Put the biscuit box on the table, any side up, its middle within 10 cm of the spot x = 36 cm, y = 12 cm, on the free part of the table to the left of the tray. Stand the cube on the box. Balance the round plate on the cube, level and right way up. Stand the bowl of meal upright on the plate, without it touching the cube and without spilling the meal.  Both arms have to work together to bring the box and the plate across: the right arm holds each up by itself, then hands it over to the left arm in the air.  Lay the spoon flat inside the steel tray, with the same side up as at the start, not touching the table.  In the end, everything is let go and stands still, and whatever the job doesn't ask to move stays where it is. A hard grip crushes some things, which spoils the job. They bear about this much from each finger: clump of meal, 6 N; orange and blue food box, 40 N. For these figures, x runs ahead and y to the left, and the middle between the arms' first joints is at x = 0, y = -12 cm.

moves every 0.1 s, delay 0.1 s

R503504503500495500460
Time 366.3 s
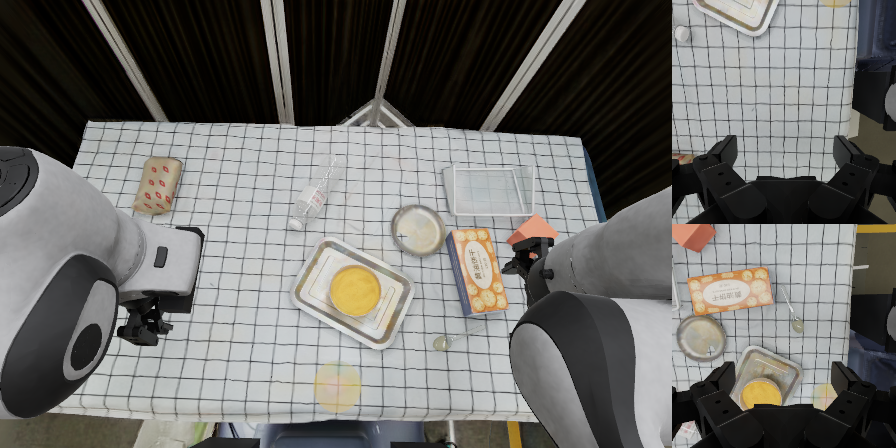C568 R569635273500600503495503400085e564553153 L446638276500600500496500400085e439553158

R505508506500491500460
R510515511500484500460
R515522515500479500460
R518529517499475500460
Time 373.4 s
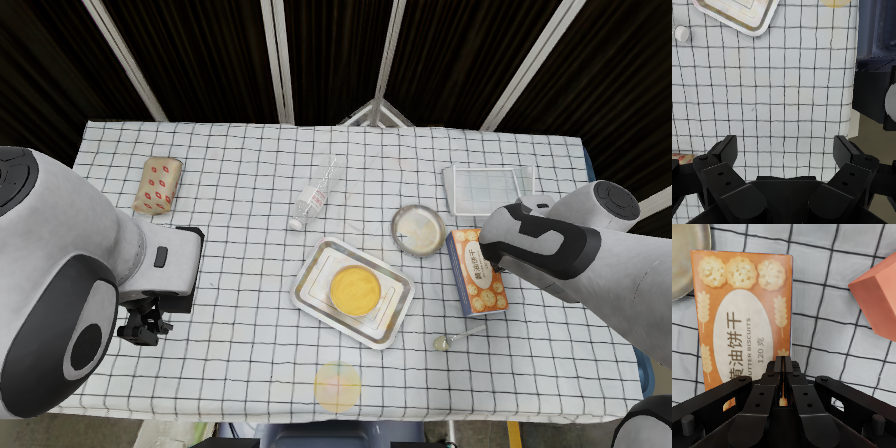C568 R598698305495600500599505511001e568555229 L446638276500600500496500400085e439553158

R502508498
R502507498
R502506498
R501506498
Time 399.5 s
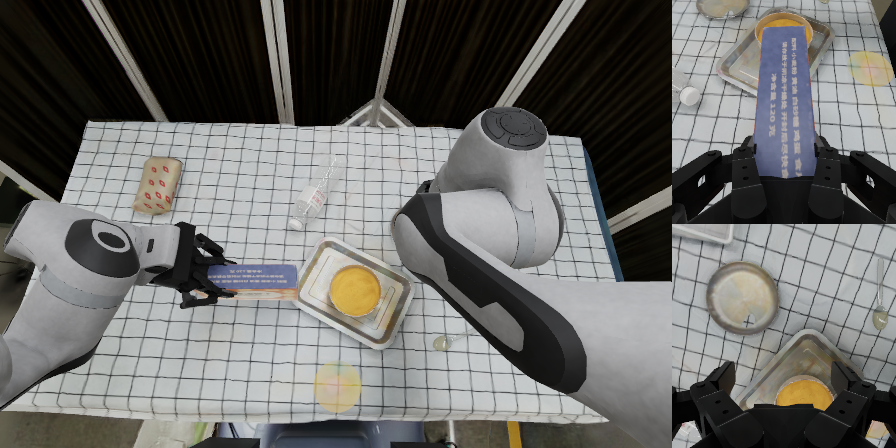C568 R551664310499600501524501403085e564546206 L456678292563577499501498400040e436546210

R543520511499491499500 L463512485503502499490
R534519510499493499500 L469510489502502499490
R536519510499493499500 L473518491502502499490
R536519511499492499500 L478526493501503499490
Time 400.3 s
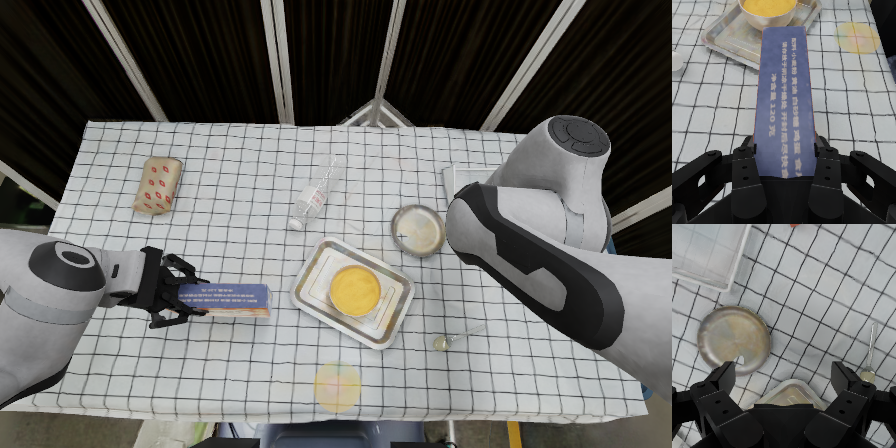C568 R573670313499600501537501407085e567547211 L443686284563577498500498400040e434547214

R542519518499491499500 L494527510
R534517516498493499500 L494522512
R537518516498493499500 L494520512
R538519516498493499500 L494519512
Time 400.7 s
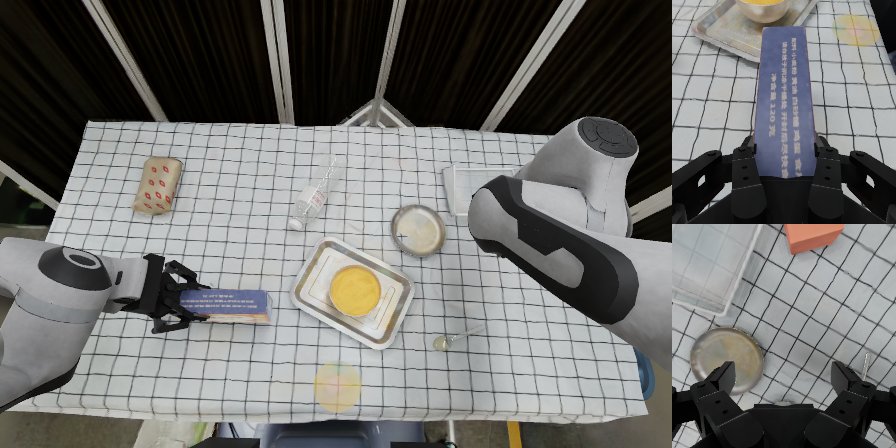C568 R584673315499600501544501410085e568548215 L442691283564577498499497400040e435549219

R543519517499491499500 L495518512
R535517515499493499500 L495516512
R538518516499493499500 L495514512
R539519516498492499500 L495513512
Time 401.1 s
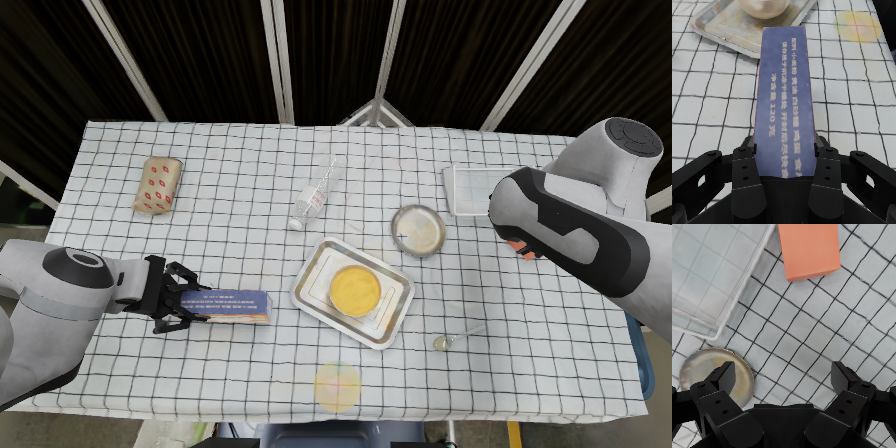C568 R595676317499600501550501413085e570550219 L442693283564576498499497400040e435550222

R544520518498491499500 L496512512503500500490
R536518516498493499500 L496511512503500500490
R537519516498493499500 L496511509
R534519515498493500500 L497510506
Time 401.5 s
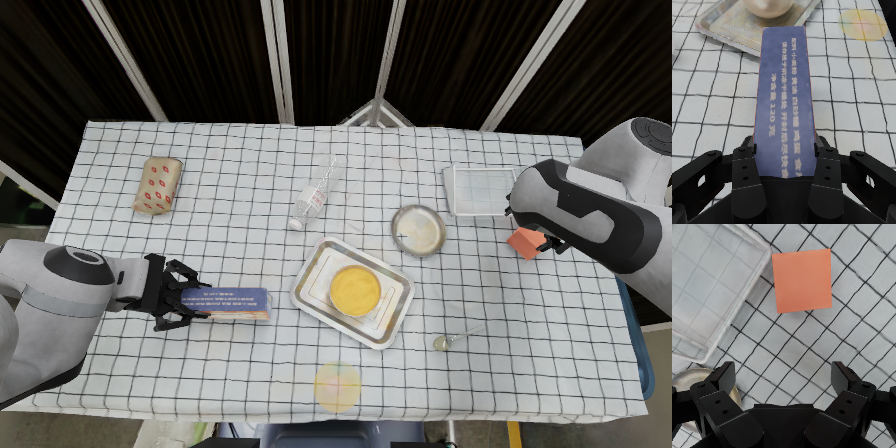C568 R606678319500600501556501417085e572553224 L441694285565576499500499400040e435550223

R533518514498493500500 L498507503
R531517513498494500500 L500503501
R527516512498495499500
R521514511498495500500
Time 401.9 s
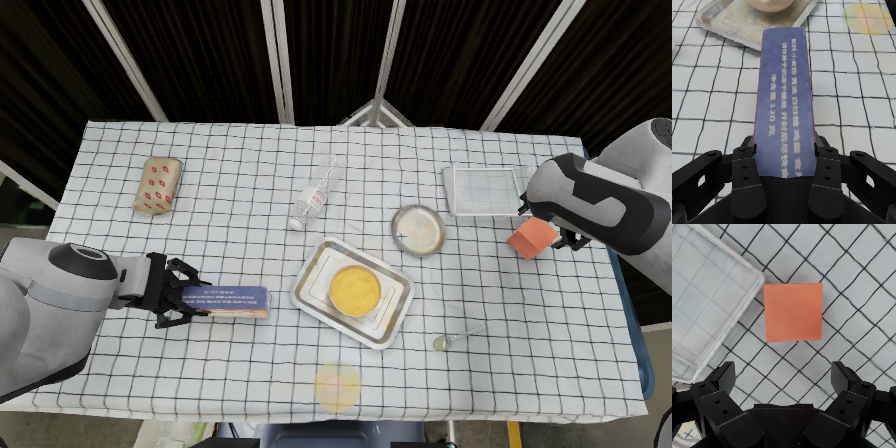C568 R615681321500600501561501420085e575555229 L441696286565576499499500400040e436551226

R517513510498496500500
R513512509498496500500
R512512508498497500500
R511512507498497500500
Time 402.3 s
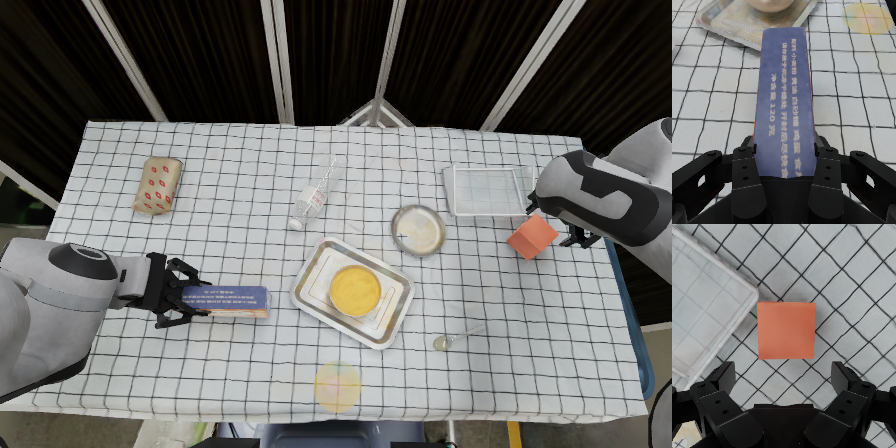C568 R620682323500600502563501422085e576557231 L441696286565576499499500400040e436551226

R511512507498497501500
R511512507498497501500
R509512506498498501500
R505511506498498500500
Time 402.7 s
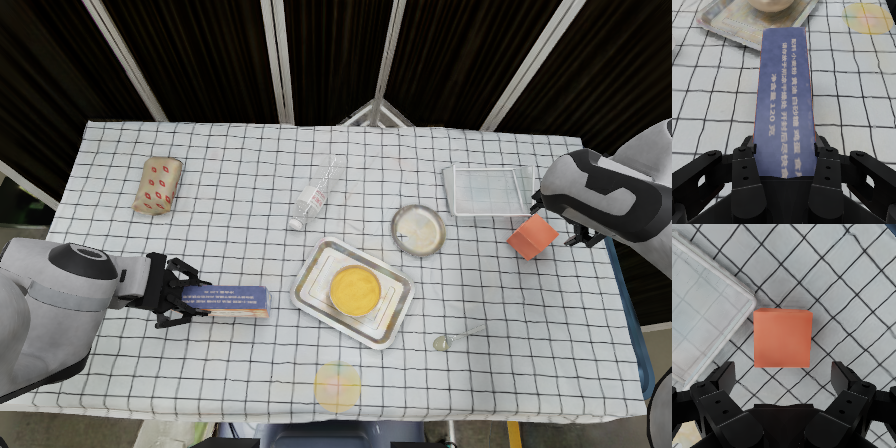C568 R623683323500600502564501424085e577558232 L441696286565576499499500400040e436551226

R502510505497498500500
R501510505
R500509505
R500509504
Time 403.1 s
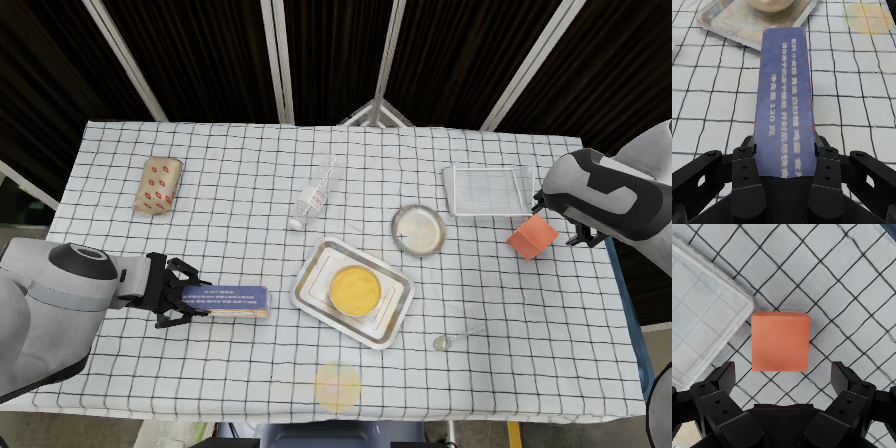C568 R624683323500600502565501424085e578558233 L441696286565576499499500400040e436551226

R500509504
R501507502
R502503501
R502500499
